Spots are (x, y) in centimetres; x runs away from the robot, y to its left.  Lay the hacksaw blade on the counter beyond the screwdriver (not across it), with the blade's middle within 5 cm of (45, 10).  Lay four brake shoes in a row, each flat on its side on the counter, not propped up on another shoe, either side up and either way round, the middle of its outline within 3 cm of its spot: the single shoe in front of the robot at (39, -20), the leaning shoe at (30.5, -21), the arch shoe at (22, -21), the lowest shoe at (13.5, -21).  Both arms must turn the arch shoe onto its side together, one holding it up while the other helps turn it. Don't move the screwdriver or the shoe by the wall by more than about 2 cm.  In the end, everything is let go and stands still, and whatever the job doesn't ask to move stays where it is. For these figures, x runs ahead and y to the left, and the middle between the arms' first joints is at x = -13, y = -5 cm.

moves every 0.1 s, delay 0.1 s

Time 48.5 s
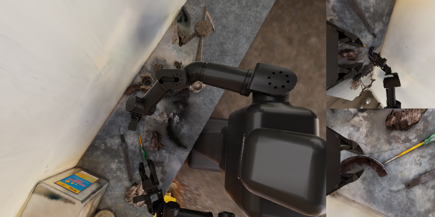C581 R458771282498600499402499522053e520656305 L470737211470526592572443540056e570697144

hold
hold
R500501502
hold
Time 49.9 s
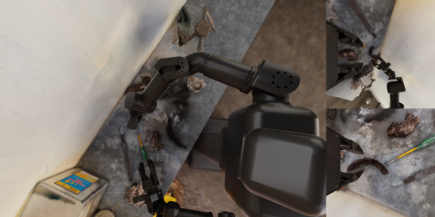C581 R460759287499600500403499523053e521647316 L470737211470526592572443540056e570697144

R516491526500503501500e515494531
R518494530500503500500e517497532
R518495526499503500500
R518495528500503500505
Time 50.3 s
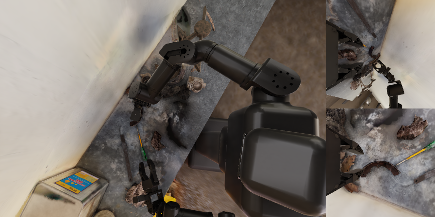C581 R467756299498600500404499528053e527643328 L470737211470526592572443540056e570697144

R517494529500503501505
R517494529500503501506
R518494530500503500500
R517494528500503500500
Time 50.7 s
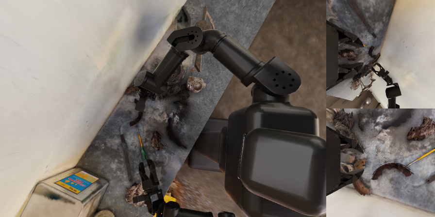C581 R475754311498600500405498532059e535640338 L470737211470526592572443540056e570697144

R516494527500503500500
R514495524500503501500
R513495523500503501500e520499516
R512496520500503500505
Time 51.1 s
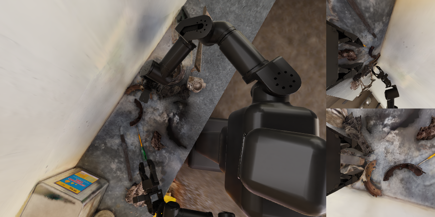C581 R481751322497600500407497537059e542638345 L470737211470526592572443540056e570697144

R512497517500503500505
R510497515500503500505
R509497516500503501500
R508497514500503501500
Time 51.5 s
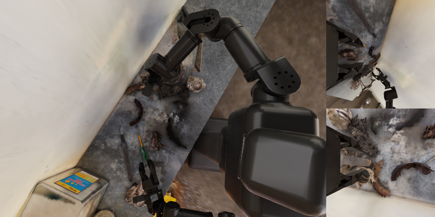C581 R485750329497600500409497541064e549637349 L470737211470526592572443540056e570697144

R508497513500503500500
R506497511500503500500
R506498510500503500500
R504499506
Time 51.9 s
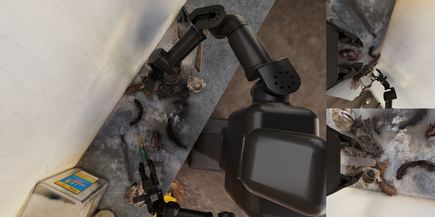C581 R488749334497600500411497545064e553636351 L470737211470526592572443540056e570697144

R503499505500502501500
R503498505
R503498505499502500500
R502498505499502500500
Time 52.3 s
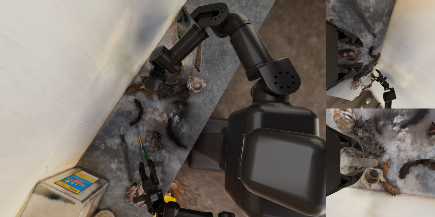C581 R490749336496600500412497547064e555636353 L470737211470526592572443540056e570697144

R502498506500503501500
R502499504
R501499501
R501499501500501500500
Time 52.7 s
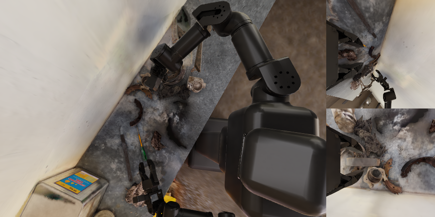C581 R491749338495600501413496550064e556635353 L470737211470526592572443540056e570697144

hold
hold
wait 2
R502500503
R503499506
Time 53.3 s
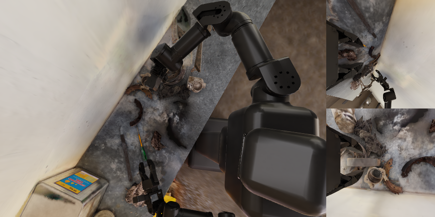C581 R491749339495600501414496551064e557635354 L470737211470526592572443540056e570697144

R506498512
R509498517
R511498519499501500500
R511498518
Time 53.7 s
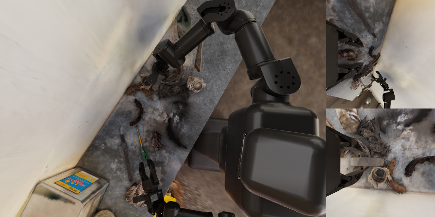C581 R494748344495600500414496551064e561634355 L470737211470526592572443540056e570697144

R508502515
R505506511
R503510506
R502514504
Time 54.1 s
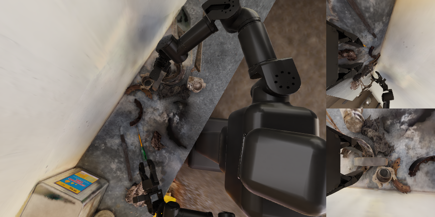C581 R496749349495600500414496551064e564634356 L470737211470526592572443540056e570697144

R501515500
R501514500
R501512500
R501511500
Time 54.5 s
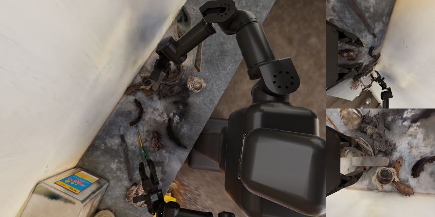C581 R496754349495600500414496551064e562636355 L470737211470526592572443540056e570697144

R501510500
R501510500
R501508500500500500460
R501505500500500500460
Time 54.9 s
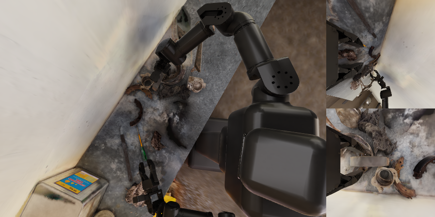C581 R496758349495600500414496551058e561638355 L470737211470526592572443540056e570697144

R501503500500500499460
R500501499500500499460
R501501499500500500461
R501501499500500500461
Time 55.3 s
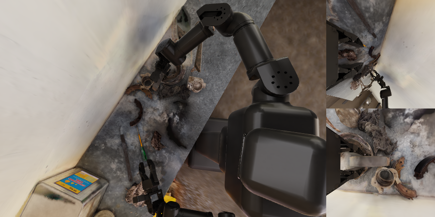C581 R496758349495600500414496552039e560638354 L470737211470526592572443540056e570697144

R500501499500500500461
hold
R501496498
R500490497
R499480496
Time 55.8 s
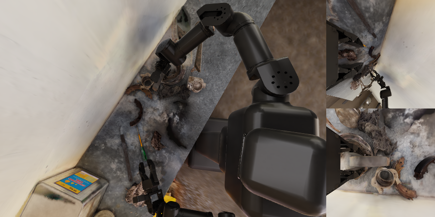C581 R497757348496600500414497552039e561637355 L470737211470526592572443540056e570697144

R497471497
R496465497e516491507
R495462498e517492506
R495468498
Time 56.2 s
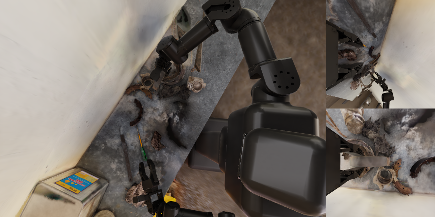C581 R497745348496600500414497552039e566634357 L470737211470526592572443540056e570697144

R496475499
R496486500
R496494500
R498497500
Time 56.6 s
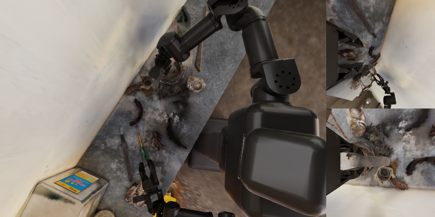C581 R497739347496600500414497552039e568632358 L470737211470526592572443540056e570697144

R498497501
R497497501
R498498501
hold
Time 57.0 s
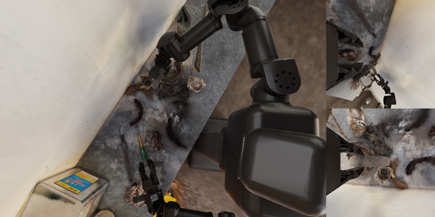C581 R497739347495600500414496552039e568632358 L470737211470526592572443540056e570697144

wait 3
R499498496
R498496491500502500490
R496492480500504499490
R494489473500505499490
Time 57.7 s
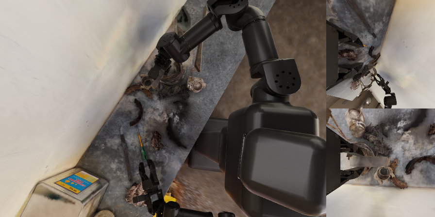C581 R496737344497600501417497555039e566632357 L470737211470526592572443540056e570697144

R492490467500505500490
R492492466501505500490
R494497464500505499490
R494500464500505499490
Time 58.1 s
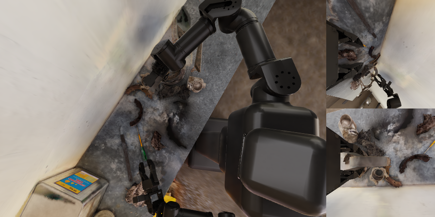C581 R493733331497600501422497562039e558633354 L470737211470526592572443540056e570697144

R494501465501506499490
R493500465500506499490
R493500465500506499490
R494501466501507499490
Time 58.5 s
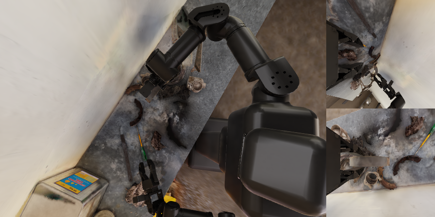C581 R490733317498600503428497569039e548638348 L470737211470526592572443540056e570697144

R494502465500507499490 L502500504502499499500
R494502465499507498490 L504500508503498499500
R494502465500507498490 L509500518506497497500e510502506
R493501466501507499490 L512498525508496496500e513503509
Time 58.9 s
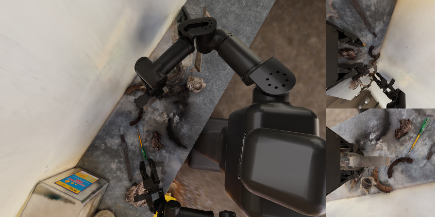C581 R488733302500600504435497576039e539645340 L472737214468523592569440539056e572698146

R493501468501507499490 L516500531509497495500
R494502468500507498490e479493480 L517499532510496495500
R495502468500507498490e479487481 L515499530510496495500
R493500471502506499490 L515499528510496495500e514501510
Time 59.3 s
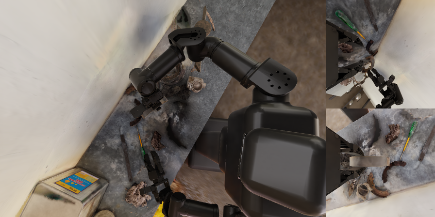C581 R485733288502600503443499582039e530645331 L478737225464513592563430534056e578699152

R494501472502506499490 L513499525510495495500e512500505
R495502472501506499490 L514502524509496494500
R496502475501507499490 L512501522509496494500
R496501476501507499490e487492482 L510499521510496495500
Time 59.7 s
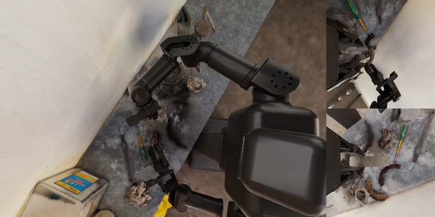C581 R482733276504600504451498587039e524643323 L483736235459504591555421528056e583700156

R496501479502506499490e488492483 L509500518510495495500e506499502
R496500481502506499490 L509500517510495495500e505499497
R498502483501507499490 L511504515508497494500
R498502484501507499490 L509502515509496494500
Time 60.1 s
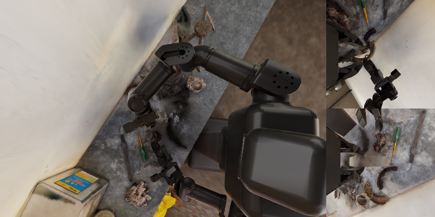C581 R481733268506600505460497591039e520641317 L486736241453495588547414521056e586700159

R498501485501506498490 L507500513510495495500
R498501486501506498490 L507500513510496495500e502500501
R497501488501507499490 L505500511509496494500e499500496
R498501489501507499490 L507502511508497495500
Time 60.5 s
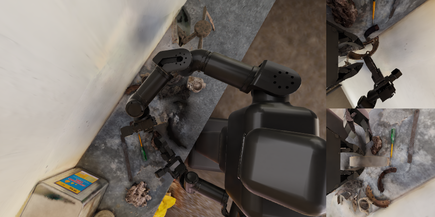C581 R479733262508600506469497595039e518642313 L488736245446487583539409511056e588700162

R500501493501504499490 L504500507505498497500
R500502494501503499490 L503500506505498497500e497500497
R500502494501504499490 L502499505506497497500e495500494
R501501494500504499490 L505502507505498497500
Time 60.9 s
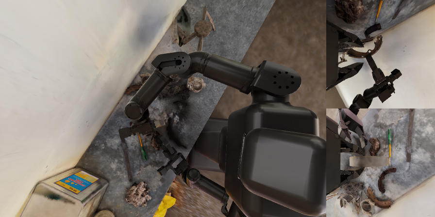C581 R479733259509599506474496597039e517642310 L489736247441483579534406505056e588700162

R501502494501505499490 L503500506504499498500
R501502493501505499490 L501499504503499499500e495500496
R502502494500503499490 L501499503e492500491
R501502497500502499490 L501501502
